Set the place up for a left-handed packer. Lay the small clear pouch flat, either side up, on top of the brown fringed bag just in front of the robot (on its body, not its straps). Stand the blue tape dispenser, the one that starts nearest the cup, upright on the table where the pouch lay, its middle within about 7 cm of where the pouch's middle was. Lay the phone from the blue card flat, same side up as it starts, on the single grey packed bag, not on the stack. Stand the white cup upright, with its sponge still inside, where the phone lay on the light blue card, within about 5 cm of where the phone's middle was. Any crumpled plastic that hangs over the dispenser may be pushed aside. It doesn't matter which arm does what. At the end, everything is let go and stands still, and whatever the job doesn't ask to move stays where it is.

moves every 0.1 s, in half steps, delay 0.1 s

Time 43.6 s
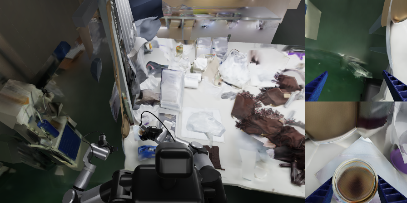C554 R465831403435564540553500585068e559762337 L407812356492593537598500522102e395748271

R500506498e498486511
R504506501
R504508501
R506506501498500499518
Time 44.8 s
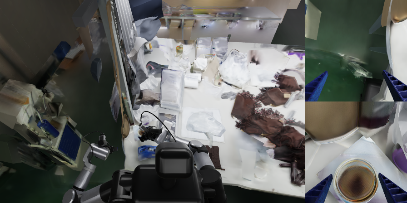C554 R465830402434564540552501585084e560760338 L407812356492593537598500522102e395748271

R505422503
R524406507
R545406506
R562418510
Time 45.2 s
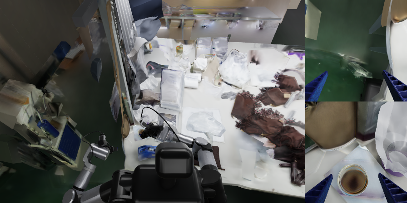C554 R469815403435565540552501585084e568755341 L407812356492593537598500522102e395748271

R566430509
R561450508
R548458505
R531472501
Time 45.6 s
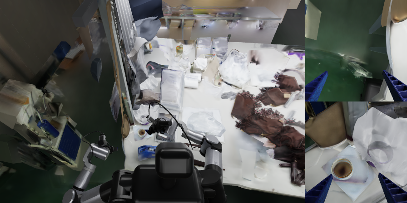C554 R481803405435564540552500585084e581750343 L407812356492593537598500522102e395748271

R521482503
R508494500
R502498501
hold
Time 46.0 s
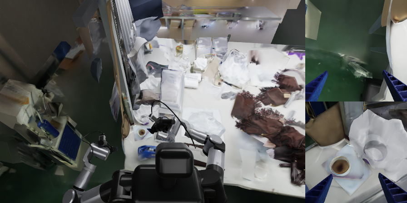C554 R486799406434564540552500585084e585748343 L407812356492593537598500522102e395748271

hold
hold
hold
hold
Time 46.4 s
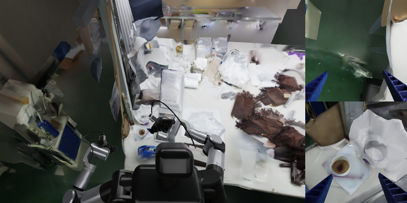C554 R486799406434564540552500585084e585748343 L407812356492593537598500522102e395748271

hold
hold
hold
hold
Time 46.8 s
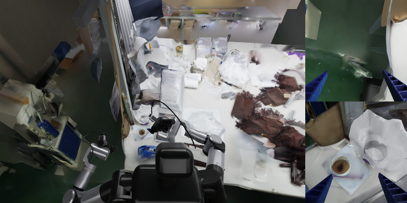C554 R486799406434564540552501585084e585748343 L407812356492593537598500522102e395748271

hold
hold
hold
hold
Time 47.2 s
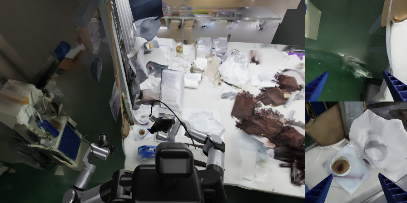C554 R486799406434564540552501585084e585748343 L407812356492593537598500522102e395748271

done
